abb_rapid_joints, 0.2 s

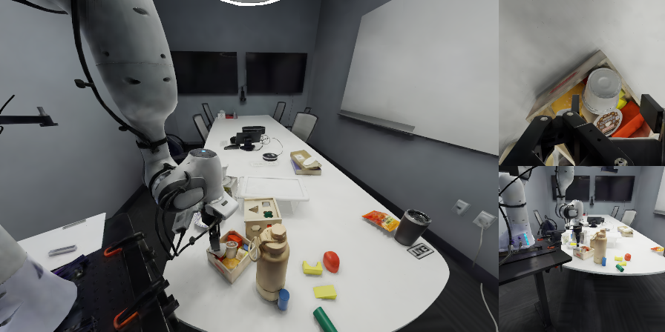R joints -12 28 2 -150 -9 179 30, 399 -52 101, 0 1 -100, 54 84 1, 66. Camera 221 -412 597, 62 64 -45, 72 -70 -1
MoveAbsJ [-11.7,28.3,1.7,-149.9,-9.1,178.8,30.3], vmax, fine, tool0;
g_MoveTo 66.3;

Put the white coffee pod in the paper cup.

MoveAbsJ [-9.7,30.2,-0.1,-150.2,-9.8,181.1,30.0], vmax, fine, tool0;
